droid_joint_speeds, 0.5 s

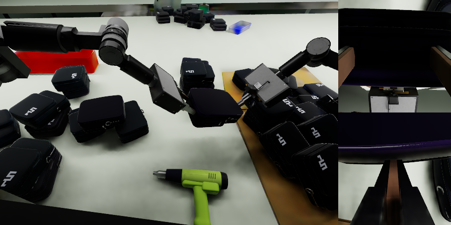R joints -5 61 7 -69 123 78 -73, 600 -201 170, -20 64 -74, 95 33 3, 0. L joints -18 79 8 -93 84 -41 -15, 533 -16 225, 24 -66 -71, 94 34 0, 61. Torso joints 474. Base. Head 6 47. Camera 132 8 612, 68 8 -73, 11 -99 0

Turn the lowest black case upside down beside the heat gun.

[0.03, -0.02, -0.08, -0.10, -0.10, -0.06, 0.11, 1.00, 0.05, 0.06, 0.05, 0.05, -0.02, -0.02, 0.08, 0.18, 0.000, 0.000, 0.000, -0.011, 0.00, 0.00]
